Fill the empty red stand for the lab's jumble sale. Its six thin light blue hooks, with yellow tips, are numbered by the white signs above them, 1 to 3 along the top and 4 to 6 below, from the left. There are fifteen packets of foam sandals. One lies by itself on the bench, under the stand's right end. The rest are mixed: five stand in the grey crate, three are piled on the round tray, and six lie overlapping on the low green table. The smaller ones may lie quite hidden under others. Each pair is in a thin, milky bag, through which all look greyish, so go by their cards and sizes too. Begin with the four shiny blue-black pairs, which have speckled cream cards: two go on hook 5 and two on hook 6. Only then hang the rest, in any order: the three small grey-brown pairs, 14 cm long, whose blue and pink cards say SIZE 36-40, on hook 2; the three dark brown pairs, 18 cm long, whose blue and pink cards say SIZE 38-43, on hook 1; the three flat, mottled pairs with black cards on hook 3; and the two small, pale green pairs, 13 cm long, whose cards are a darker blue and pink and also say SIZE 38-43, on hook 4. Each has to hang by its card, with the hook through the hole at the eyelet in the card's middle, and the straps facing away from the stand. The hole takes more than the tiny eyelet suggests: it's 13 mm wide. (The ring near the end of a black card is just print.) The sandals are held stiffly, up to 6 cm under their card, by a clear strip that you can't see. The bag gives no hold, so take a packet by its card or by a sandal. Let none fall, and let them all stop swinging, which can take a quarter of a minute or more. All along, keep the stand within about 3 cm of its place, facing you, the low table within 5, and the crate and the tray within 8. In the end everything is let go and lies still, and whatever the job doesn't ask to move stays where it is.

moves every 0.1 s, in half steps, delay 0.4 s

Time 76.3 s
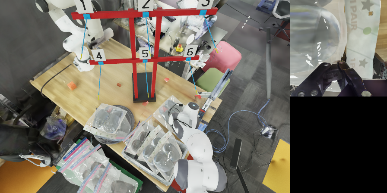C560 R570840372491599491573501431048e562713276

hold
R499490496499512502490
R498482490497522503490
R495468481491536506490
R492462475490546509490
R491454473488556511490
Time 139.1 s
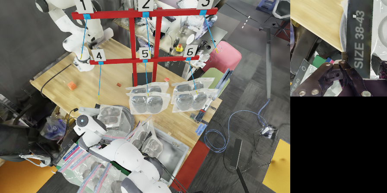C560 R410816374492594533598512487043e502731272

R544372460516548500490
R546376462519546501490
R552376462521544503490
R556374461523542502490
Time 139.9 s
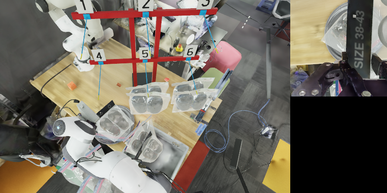C560 R426762358518586548569524431043e508700251

R585388485527530510490
R593396493526528512490
R599398500526526512490
R603404509524522513490
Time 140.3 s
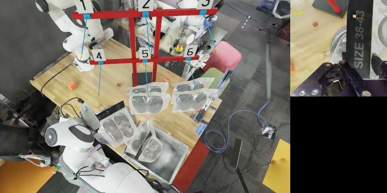C560 R440736352528576558548542423043e516689239

R604408513524520515490
R609412516524518515490
R609416516524514515490
R610420518524512515490
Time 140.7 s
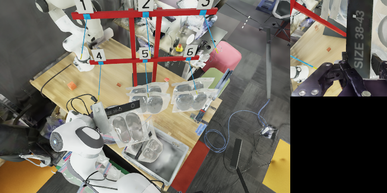C560 R460714352534568565528559424043e528682229

R614420521524512515490
R616424520524510515490
R614424521524508515490
R616426520526508512490
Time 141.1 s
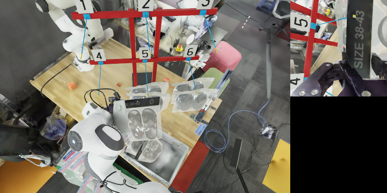C560 R483695356535560572511574434043e539679219

R616428518526506512490
R615430516528504512490
R621428515528502512490
R621428513529502509490
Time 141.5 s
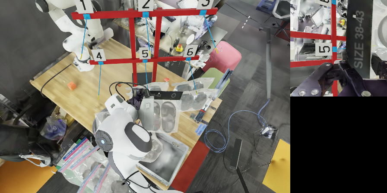C560 R508679360535550579499585447043e549678210

R619430513529502507490e535506477
R617432514528500505490e533506483
R619434513528498505490
R597442525525496502490
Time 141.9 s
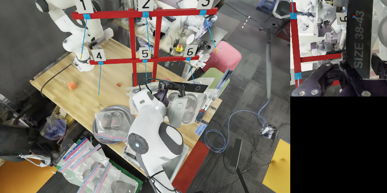C560 R534663363534536587490593465043e556679202

R575452537520498499490
R529472548510498500490
R502486549
R488496528
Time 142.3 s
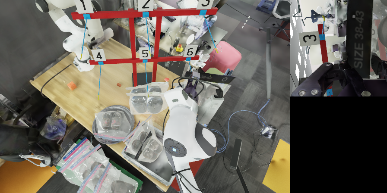C560 R558649365533519592487598484043e560679201

R498494507
R503494497
hold
hold
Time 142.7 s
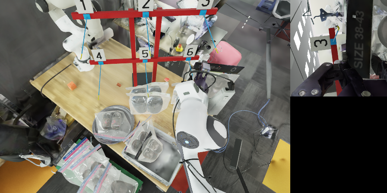C560 R561647374532515593487598488043e559679206

hold
hold
hold
hold
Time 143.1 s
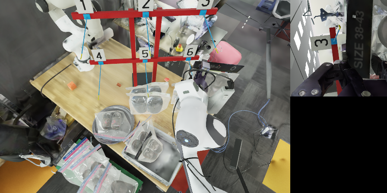C560 R561646373532515593487599488043e558679207

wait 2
R501488506
R501474512
R499468527
R497472536
R499484535
R501492527
R500498510
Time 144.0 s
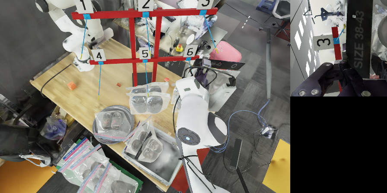C560 R561642376532515594487599489043e557679210

hold
hold
hold
hold
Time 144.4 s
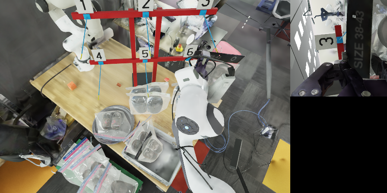C560 R561640381532515594487599488043e555678216

R502502501
R501504506
R500504516
R496502526
R498500532
R497500530
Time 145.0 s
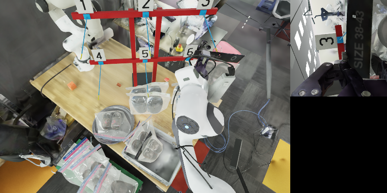C560 R561640382532515593487598488043e554678217

R498504525
R498504523
R500502515
R501498506
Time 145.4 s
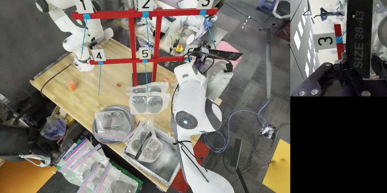C560 R561641387532515593487598488043e553679221

hold
hold
hold
hold
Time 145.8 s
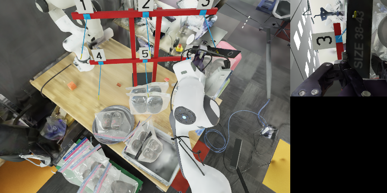C560 R560641390532515593487598488043e551679224

R499500519502500500490
R497500538506500500490
R495500563511500501490
R495498571515500500490
R497496571515502500490
R497496569513502501490
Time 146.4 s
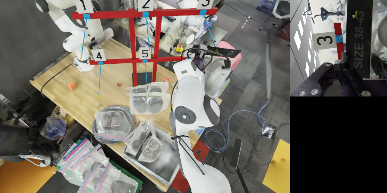C560 R560641393532514594487599490043e550680228

R498496565513500501490
R499496560513500501490
R502498543508500500490
R500496531504502501490
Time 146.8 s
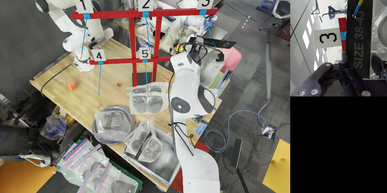C560 R559642407532506595486599499043e545684241

R499496513
R501500506
hold
hold
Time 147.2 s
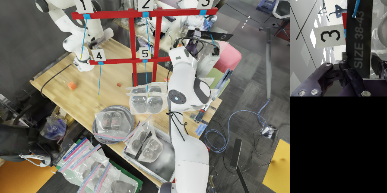C560 R558642416532500595486599505043e542689251

R502500501500500500516
R502500501500500500516
R502500501500500500516
R500502500500500500509
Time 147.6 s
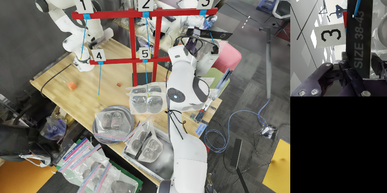C560 R558641417532500595486599505043e542690253

hold
hold
hold
hold
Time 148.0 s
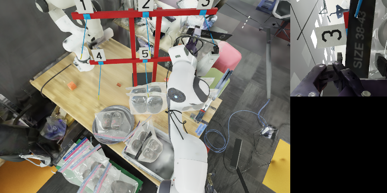C560 R558641417532500595486599505059e542690253

hold
hold
hold
R500500484
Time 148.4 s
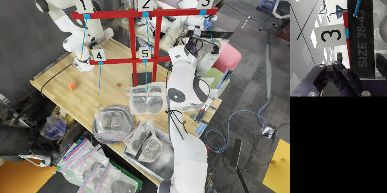C560 R558641417532500595486599505059e542690253

R501502465
R505500429
R511496402498498500500
R512498375
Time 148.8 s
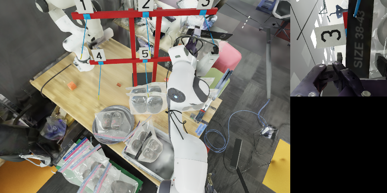C560 R558641416532500595486599505059e542688250

R513500363496498501500
R509526364492504508500
R507546370487508514500
R499588399477514524500
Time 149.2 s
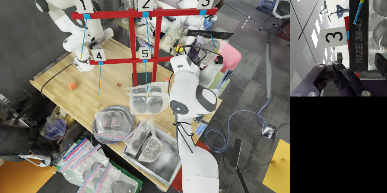C560 R560640398531500595486599505059e549682232

R502614419472518536500
R499636449463522542500
R495634462461522543500
R491632471457520544500
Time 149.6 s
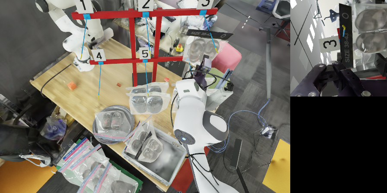C560 R562649372535511593475597497059e563679208

R490634476457520544500
R489634480457520544500
R485632483459520543500
R483632482458520546500
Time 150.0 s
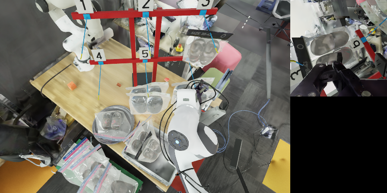C560 R562678363539548579444580479059e566681202

R481630482458520548500
R480630484458520548500
R478630485458520548500
R476628485459520550500
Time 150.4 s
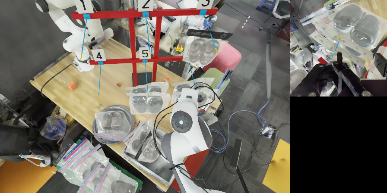C560 R559708358528580553418549470059e564680208

R474624486461520551500
R472620488466520552500
R471616493469518551500
R472612497473516550500
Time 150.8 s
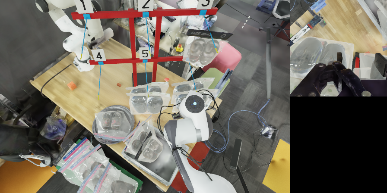C560 R555736354502597523403508476059e560679218

R471608499477516549500
R468610502483516554500
R466612502486516557500
R465620507493520562500
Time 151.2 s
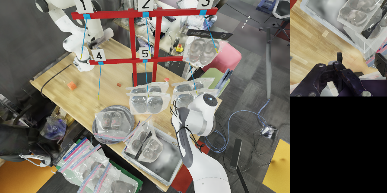C560 R550761350468595501405468494059e551681232

R458624515498522565500e499560603
R451620517502522559500
R449610519507520554500
R445568520507512529500
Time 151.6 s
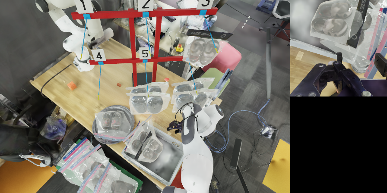C560 R544786350433574498426434512059e542689250

R448536515504502509500
R468496514
R490492509
R506500500
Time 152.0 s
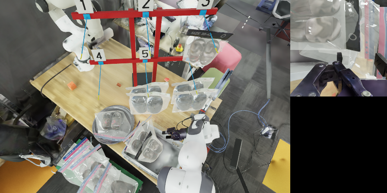C560 R534810351412546510457412519059e542699266

hold
R495500503
R497500503
hold
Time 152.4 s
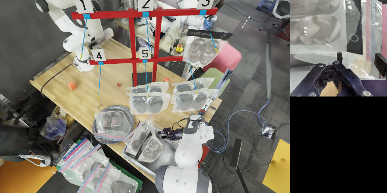C560 R531809352412546510456412518059e540701267

hold
hold
hold
R476508502498504492500
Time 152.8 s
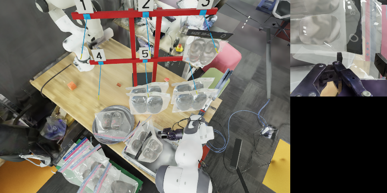C560 R530809353412546510456412518059e539700267

R451518502496506484500
R424530503498506484500
R421536505500506490500
R450536504
R468528504
R479516505
R479514505
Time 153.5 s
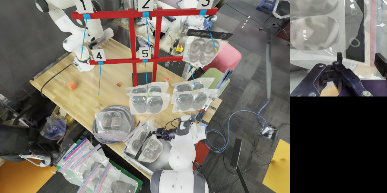C560 R517814354417554512449417521059e535699264

R486510501
R494504501
hold
hold
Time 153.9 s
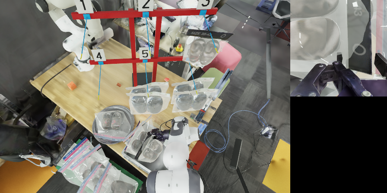C560 R511819354417554513449417522059e532700265

hold
R500500498500498500460
R500500498500498500460
R500500500500500500460
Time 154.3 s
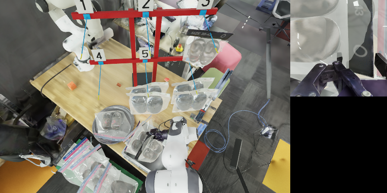C560 R511819355417554513449417522059e531700265

R502502500500500500460
R502502500500500500460
R500500500500500500460
hold
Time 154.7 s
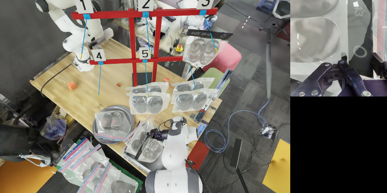C560 R511819355417554512449417521045e531700265

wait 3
R502482500
R503464497
R509436496
R510420491
R510412489
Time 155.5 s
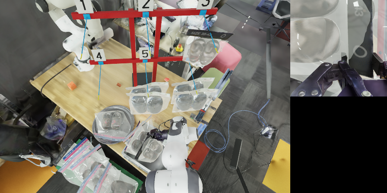C560 R511819355417554512449417521045e532699264

R510410489
R510420491
R510428491
R506450492
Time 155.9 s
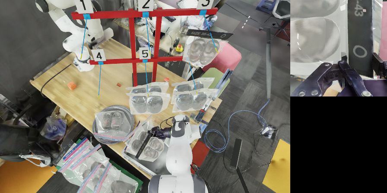C560 R513804354417554512449417521045e535693257

R502464493
R501484496
R500496498
hold
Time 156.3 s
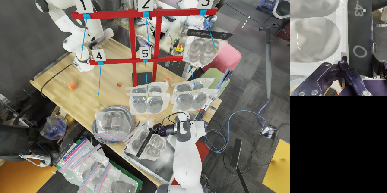C560 R515789353417554512449417521045e540687249

hold
hold
R513480503499504502490
R524460506497506505490
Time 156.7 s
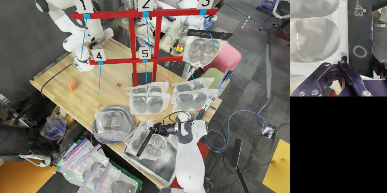C560 R515787352417554512449417521045e541686246

R544426510498508509490
R554408509497510511490
R566392510497514511490
R572384509497514513490
R575380510497514511490
R575382510499516511490
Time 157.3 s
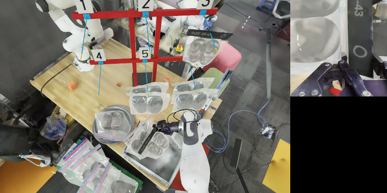C560 R523775355415550517455415526045e545684242

R571384511498518509490
R570382509500518508490
R574384508500518506490
R575384510500520506490
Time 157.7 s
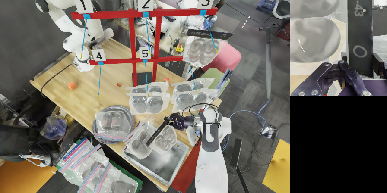C560 R539750358414543527465412532045e552681234

R573384511501524506490
R575382510501526504490
R572382509501526504490
R573384511501528506490
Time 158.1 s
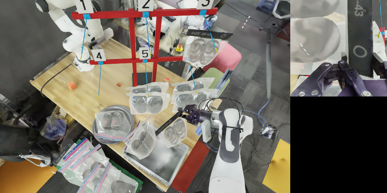C560 R554726360417539539475410536045e557680227

R573386513502530508490
R572384509504530507490
R570380509504530507490
R571382511504534509490
